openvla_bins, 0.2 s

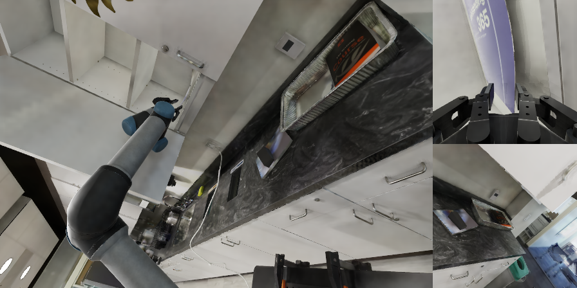R -200 -201 1068, 56 -45 69, 59 81 5, 30. Camera 733, -88 -42 -21

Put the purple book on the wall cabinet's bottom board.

122 141 123 127 127 128 89
